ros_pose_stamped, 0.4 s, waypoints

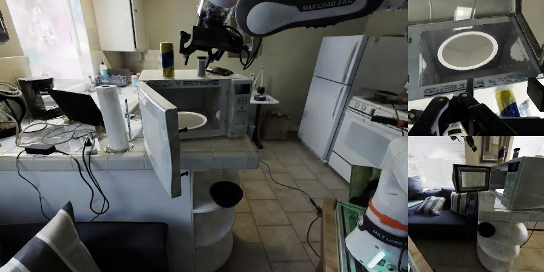R 644 70 710, 54 -37 -76, 70 69 17, 65. Camera 269 659 767, 45 -79 -42, -86 -51 2
pose: {position: {x: 0.6438, y: 0.0695, z: 0.7101}, orientation: {x: 0.390, y: 0.852, z: -0.058, w: 0.344}}
gripper: {position: 0.0653}

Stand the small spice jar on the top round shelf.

pose: {position: {x: 0.7033, y: -0.0938, z: 0.7327}, orientation: {x: 0.309, y: 0.826, z: -0.131, w: 0.453}}
gripper: {position: 0.0647}
